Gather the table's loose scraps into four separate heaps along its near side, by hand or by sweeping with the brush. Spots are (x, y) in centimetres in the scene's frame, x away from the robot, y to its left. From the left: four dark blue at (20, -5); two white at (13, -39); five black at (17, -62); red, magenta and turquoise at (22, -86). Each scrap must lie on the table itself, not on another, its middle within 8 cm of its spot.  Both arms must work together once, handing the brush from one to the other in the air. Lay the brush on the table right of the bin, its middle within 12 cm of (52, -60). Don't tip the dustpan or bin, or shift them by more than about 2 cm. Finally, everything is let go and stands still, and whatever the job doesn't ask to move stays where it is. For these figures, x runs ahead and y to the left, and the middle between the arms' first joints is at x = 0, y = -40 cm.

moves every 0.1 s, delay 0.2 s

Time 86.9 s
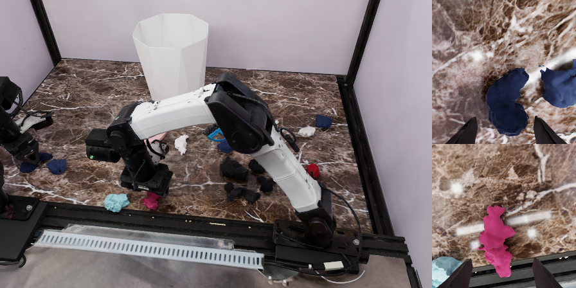C544 R459685396509598517595496470067 L365685430510599514580500440060

R495513504498499503500 L500484492497499500500
R497513504 L500482496
R498513504 L500481498
R498512504 L500483498
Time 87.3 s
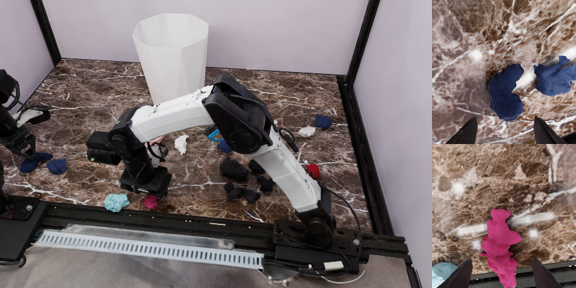C544 R458688397507598517596498471067 L365681429510599512580499440060

R497512504 L500484497
R498512503 L500484498
R498512503 L500485498
R499510503 L500487499
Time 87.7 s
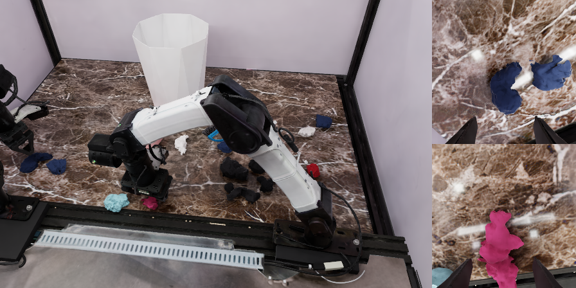C544 R458690397507598517596498471067 L365677429510599512580499440060

R498508503 L500491498
R498506503 L500492499
R498506503 L500493499
R499505503 L501493500
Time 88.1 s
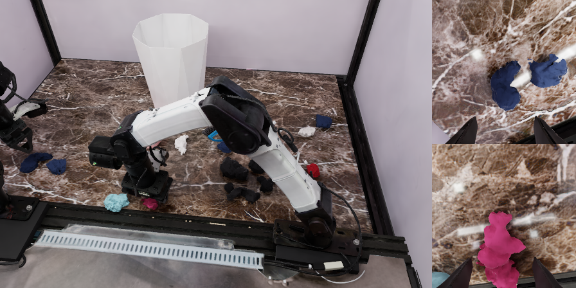C544 R458691397507598517596498471067 L365675429510599511580499440060

R499505503 L501493500
R499505502 L500494501
R499504501 L500496500
R498502499
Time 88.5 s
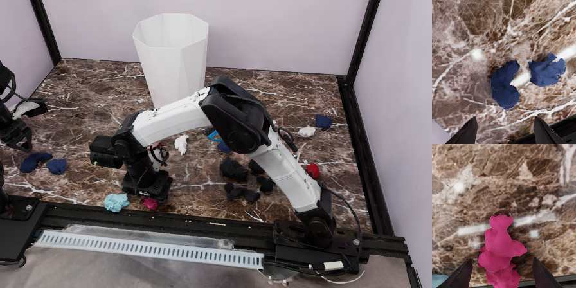C544 R458692398506598516596499471067 L365674429510599512580499440060

R499501498
hold
hold
hold
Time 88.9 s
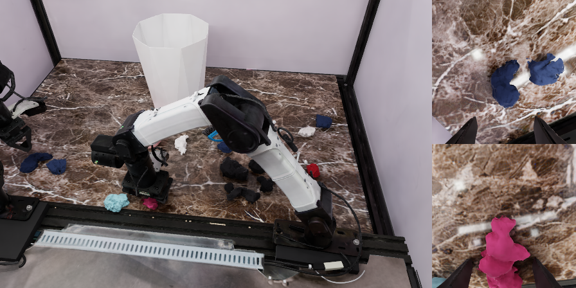C544 R457693398505599515596499471067 L365674429510599512580499440060

R500499499501500499460
R501499500501500499460
R500499500501500499460
R500498500501500499461
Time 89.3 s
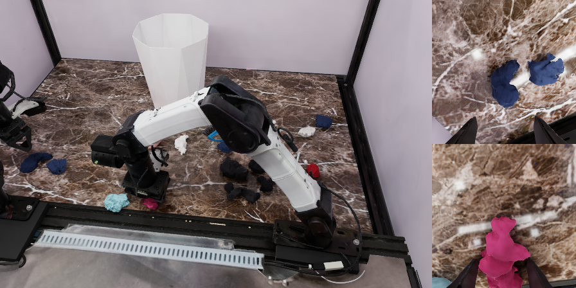C544 R457693398505599515596499471047 L365674429510599512580499440060

R500498500501500500461
R501498501501501500461
R501498501
R501498501
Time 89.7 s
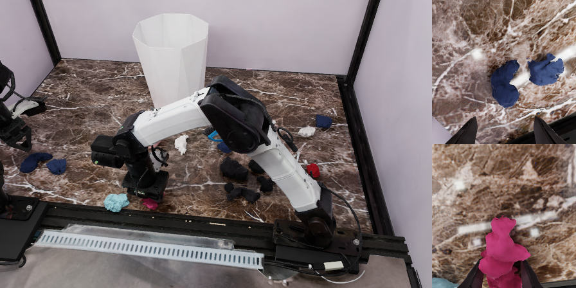C544 R458693398505599515596499471040 L365674429510599512580499440060

hold
R501499501
R501498501
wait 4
R501484500500500500504 L514500502501504499494
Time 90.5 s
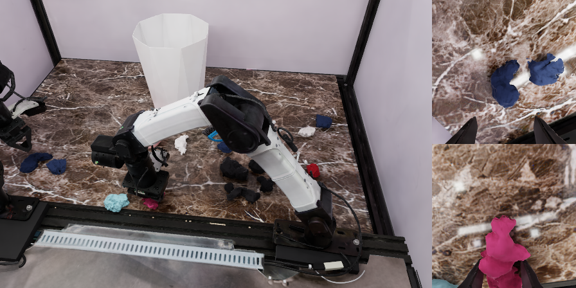C544 R458693398506599516595499470040 L365674429510599512580499440060

R503469500 L529500504501507497494
R503457501 L539500506502508496490
R511450502500501502500 L543500508502507495494
R521447503500501504500 L543501509502505495500
R528450502500501503500 L542501510502505495500
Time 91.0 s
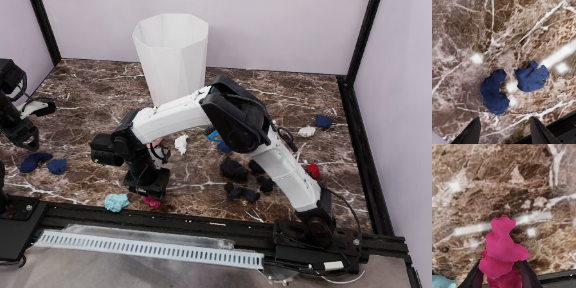C544 R460690398509598515595495470040 L373673429513598512574499433051

R539462504500502502500 L543501511502505494500
R544475504 L544500511502505494500
R548485504499502500500 L544500511502505494500
R545488505 L546500511503506494500
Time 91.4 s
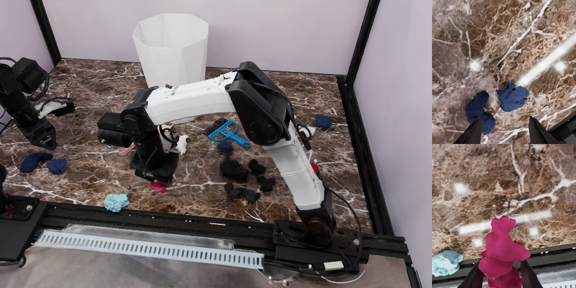C544 R467676398507599515595499468040 L385674430517598511567497426049

R542489506 L546501511503506494500
R539491506501499504500 L545501511503506494500
R537493506501499505500 L546501511503506493500
R536495507501499505500 L548500511503507493500
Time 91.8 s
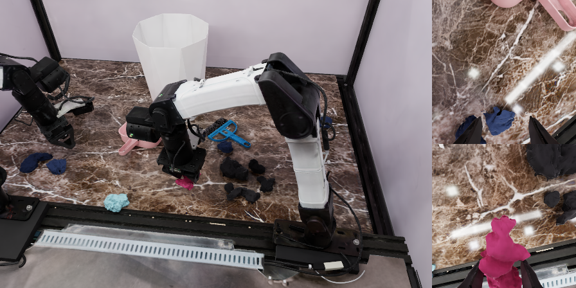C544 R484674399511598514593495465040 L398674432522597511560495420049

R536496507502499505500 L548500510503507493500
R537496507502499504500 L549500510503508493500
R537497507502499504500 L548500510503508493500
R536498507501499504500 L547500510503508493500
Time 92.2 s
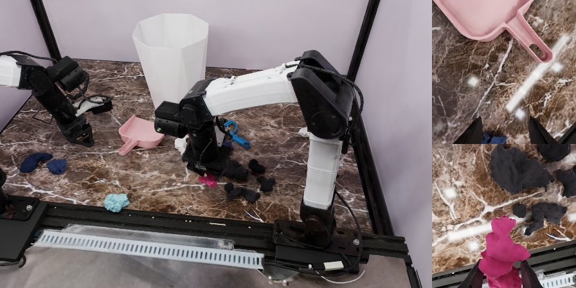C544 R498673400511599513593495463040 L411674434528596511553494415049

R538499507501499504500 L548500509503508493500
R539499507501498504500 L549501508503509493500
R538499506501498503500 L548501508502509494500
R538499506501497503500 L549501508502509494500
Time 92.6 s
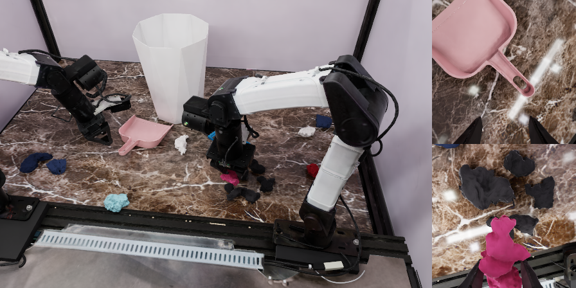C544 R512672401510599513592496460040 L424674436533594510545494411049

R539500505501497502500 L549501508503510494500
R540501504500497501500 L548501506503510493500
R541501503500496501500 L548502505503511493500
R542501502499496501500 L549502506503512493500
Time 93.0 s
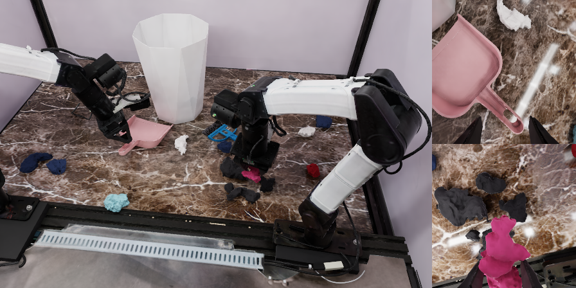C544 R525671403508599515590499457039 L438674439538592509538493408049

R542502501498495500500 L548501506503512494500
R542502500498495500500 L549501505503513494500
R541503499497493501500 L549502504504513494500
R538504498497493501500 L547503503503513494500
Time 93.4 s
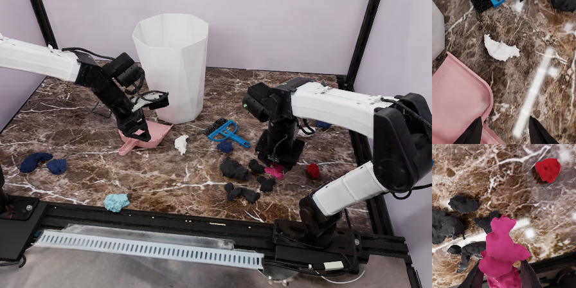C544 R540671405509598516588500453039 L451674441543590506529493405049

R537504499497492502500 L548504503503513494500
R535505500498491502500 L549504504503514494500
R531506501498491503500 L546503504503513494500
R531510503499490503500 L546504502503514494500
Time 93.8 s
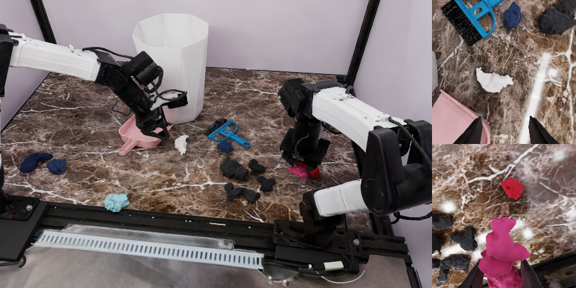C544 R555671405511598514586498450039 L465674442548588504520493402049

R531513506501490503500 L545505501503514495500
R530515508502490503500 L544505500503514496500
R525523512503490503500 L543507498502513497500
R518528515504490503500 L537509497501513498500
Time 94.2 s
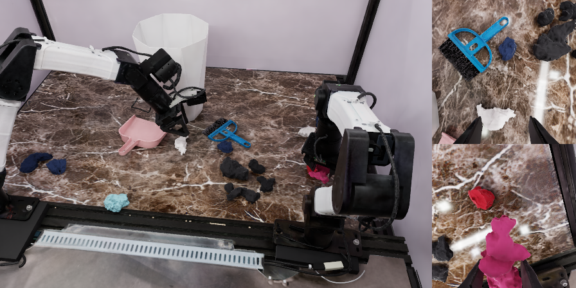C544 R568673403511599509585495448039 L480673445554584502509496401049

R513530516505491503500 L532510496501512498500
R511526517507492502500 L526511495500511499500
R507520519509494501500 L520511495500509500500
R504517518508494501500 L517510494500508500500
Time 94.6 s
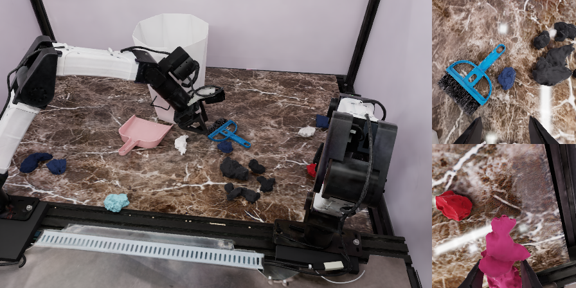C544 R574682402509599506587495450039 L492673447558581499500498400049

R501515517508495501500 L513510494500508501500
R500513515507496501500 L510511493500507501500
R500512514507497501500 L509511494500507501500
R499511513506498502500 L508512494500506501500
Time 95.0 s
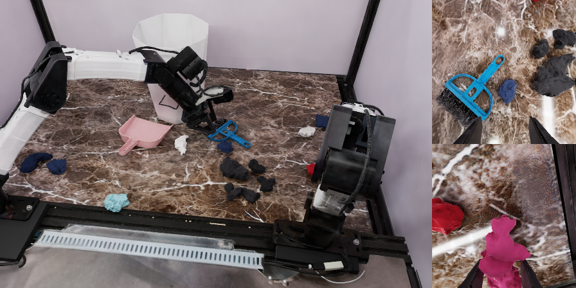C544 R576687403509599507588495453039 L498673448560580497496499400049

R499511513506498502500 L509511494500506501500
R499511512506498502500 L509511494500506501500
R499508512506498502500 L506511493499505501500
R499504512506498502500 L503512493499505501500
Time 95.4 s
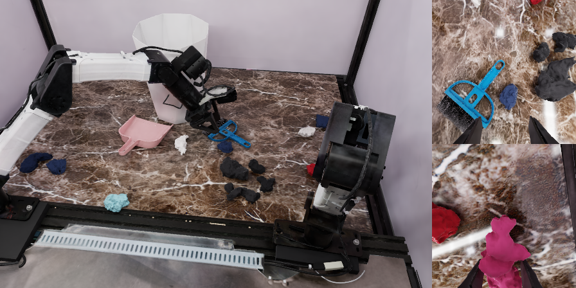C544 R576690403509599508588496453039 L500673448560580496493500400049

R499502512505498502500 L501512493499504502500
R499502510505498502500 L501512494499504502500
R498502510505498502500 L501511494499503502500
R499501510505498502500 L501511494499503501500
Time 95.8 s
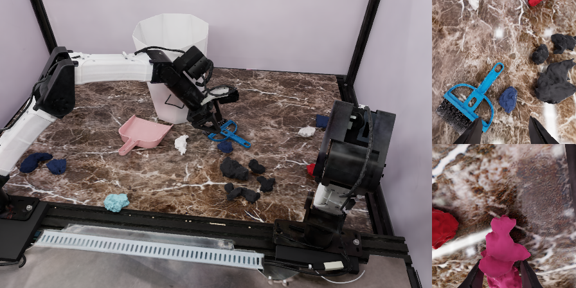C544 R576691404509599509588496453039 L501673448560580495492500400049

R498501509504498501500 L501511495500503501500
R499501506503498501500 L500508496
R499501503 L500506498
L500505499
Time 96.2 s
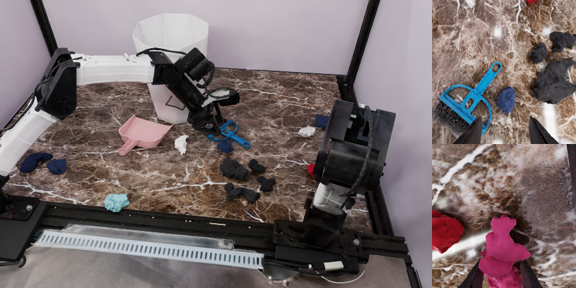C544 R576691406508599512589498454039 L502674447560580493490499401049

L499504500
L499504500
L500502501
L502499501
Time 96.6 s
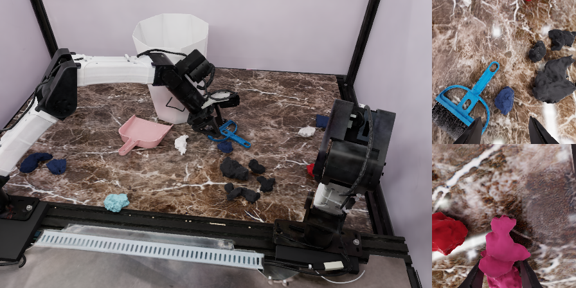C544 R576691406508599514589500455039 L501675446559581492489499401049

L503496502
L502497502
L501497501
L501498501
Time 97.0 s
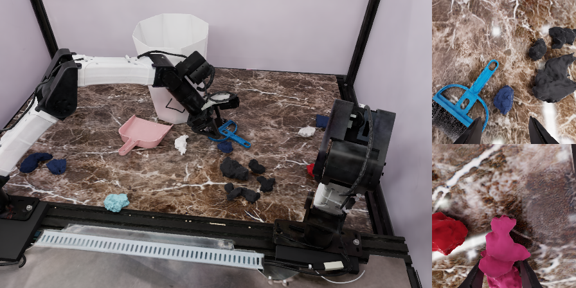C544 R576691406508599514589500455039 L501676446559581492489499401049

L501498501
hold
L500498501
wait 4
R499500499499500500514 L504510500500500500513
R499500499499500500514 L508523500500500500513
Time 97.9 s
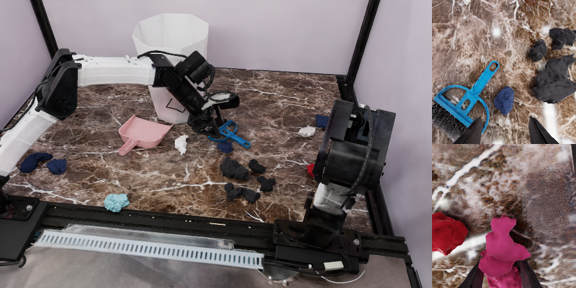C544 R576691406508599514589500455039 L501676446559580493489499401049

R499486499500500500512 L511530499500500500509
R499474500 L511532499
R500466501 L510524498
R502462505 L510514500
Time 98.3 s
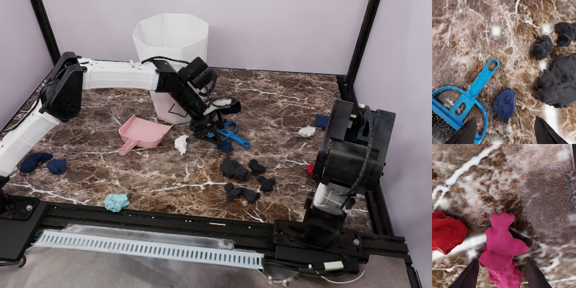C544 R576691406507599513589499455052 L503683446558581492488498401061

R501473503 L508505501
R500479500 L507505501
R499482500 L506506501
R501480503 L506507501
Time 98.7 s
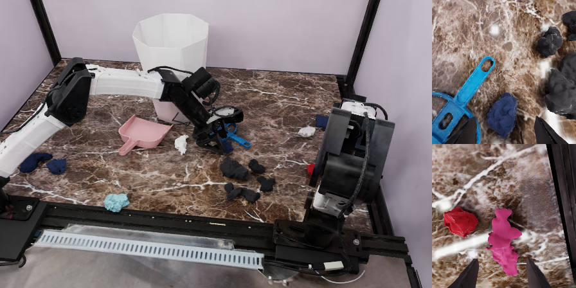C544 R576683406508599514589500455052 L504688445558581491487498401061

R502479505 L505507501
R502480505 L505506501
R501481504 L505504501
R502482505 L505503501
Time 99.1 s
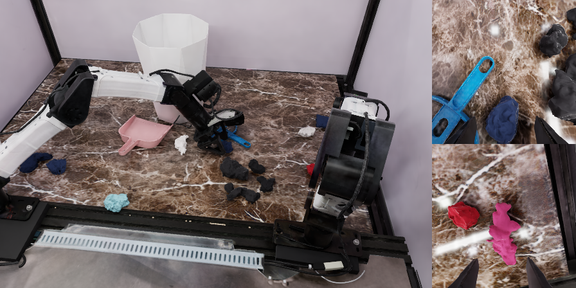C544 R576680405507599512589499455052 L505691445558581491487499401061

R502482505 L504504501
R502485506 L504503501
R502488506 L503502501
R502490506 L502501502
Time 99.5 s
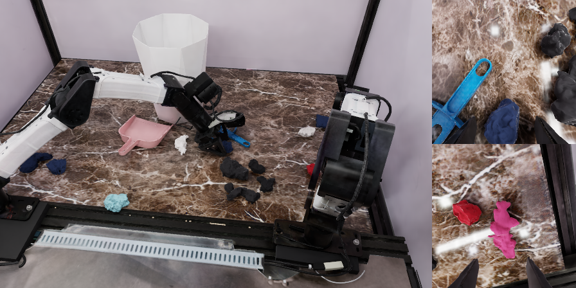C544 R575677405507599512589499455052 L506692445559581491487499401061

R502490506 L502500502
R502490506 L502501502
R502490507503500499500 L502500501
R502491507 L501500501
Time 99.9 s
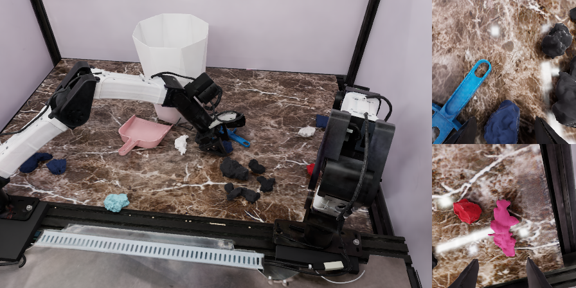C544 R575676405506599511589499455052 L506692445559580492487499401061

R501495504
hold
hold
hold
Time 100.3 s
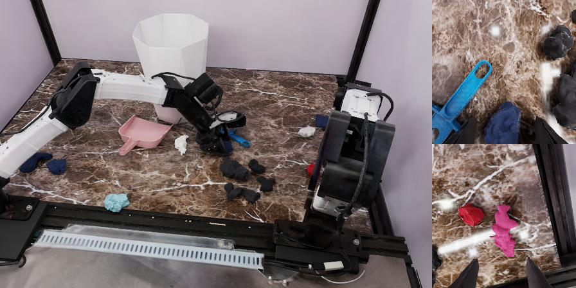C544 R576674407508599514589500455052 L507692445559580492488499401061

L500500501500500500460
L500500501500500500460
L500500500500500500460
L499500500500500500472
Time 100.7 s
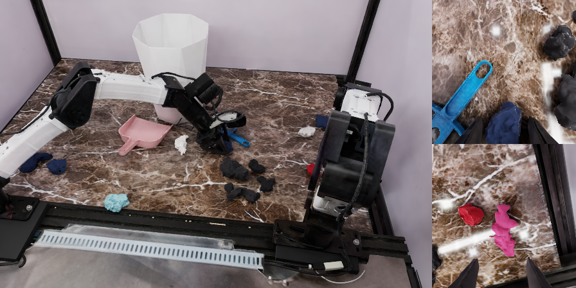C544 R576674407508599514589500455052 L507692446559580493489499401039

L499500500500500500472
L499500500500500500472
R500501500500500500509 L493487500500499500504
R500501500500500500509 L488473501499497500500
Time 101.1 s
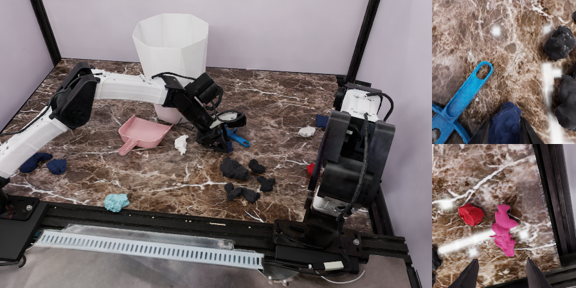C544 R576674407508599514589500455052 L507692446559580493489499401029

R500501500500500500506 L483461501499496500500
L472452502500493500500
L464445503500492500500
L461442505501491498500
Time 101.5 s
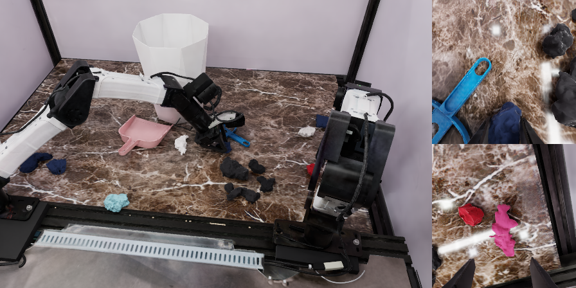C544 R576674407508599514589500455061 L505691445558581493490498401029

L460446510502490496500
L456456513502489496500
L453467513502489497500
L453473512502489497500
